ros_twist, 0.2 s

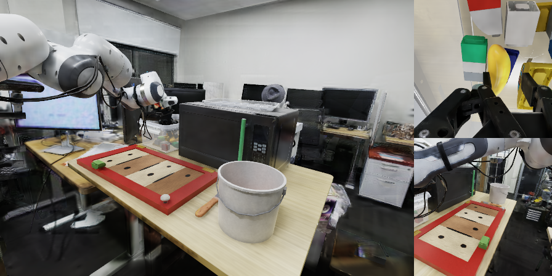R 853 165 60, 36 -14 -92, 12 99 -11, 41. Camera 74 -554 354, 81 52 -27, 55 -83 5

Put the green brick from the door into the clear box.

twist: {linear: {x: -0.033, y: 0.009, z: 0.137}, angular: {x: 0.00, y: 0.00, z: 0.00}}
gripper: {position: 0.042}
